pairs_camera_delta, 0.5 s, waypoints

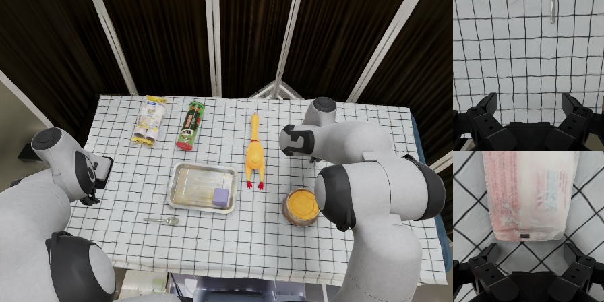R 307 9 1195, 3 46 89, 66 66 -36, 85. L -414 121 984, 1 46 89, -12 88 -46, 85. Camera 1077, -1 -46 -89

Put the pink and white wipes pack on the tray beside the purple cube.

R: position x=+13 y=-9 z=+10 rotation rx=-0.1 ry=-1.0 rz=+1.2 | L: position x=+0 y=+0 z=+0 grip=-1
